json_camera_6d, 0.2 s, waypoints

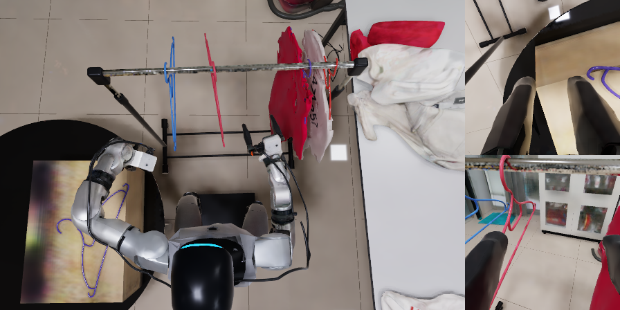R 79 -94 990, -32 -91 25, 95 -31 10, 77. L -317 28 1072, -3 24 97, -25 94 -24, 23. Camera 1863, 3 -18 -98
{"right": {"position": [0.079, -0.094, 0.990], "rotation": [0.015, -0.272, -0.962, 0.947, -0.305, 0.101], "gripper": 0.077}, "left": {"position": [-0.317, 0.028, 1.072], "rotation": [0.967, 0.252, -0.035, -0.253, 0.938, -0.236], "gripper": 0.023}}

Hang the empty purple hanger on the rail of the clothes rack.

{"right": {"position": [0.077, -0.093, 0.990], "rotation": [0.015, -0.270, -0.963, 0.945, -0.310, 0.102], "gripper": 0.077}, "left": {"position": [-0.352, 0.058, 1.081], "rotation": [0.991, -0.103, 0.091, 0.122, 0.962, -0.244], "gripper": 0.022}}
